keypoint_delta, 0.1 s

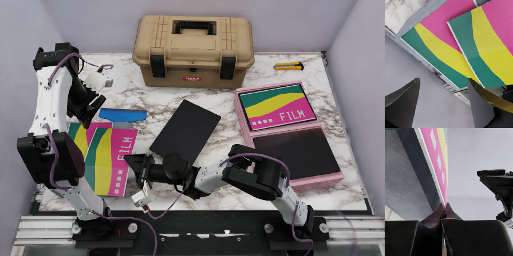R -208 837 349, -99 9 13, -9 -100 2, 2. L -353 756 458, 0 100 8, 82 5 -57, 64. Camera 960, 0 87 49, 100 0 0

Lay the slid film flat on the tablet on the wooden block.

R521474503500496506501505506 L512504531492503479506497528
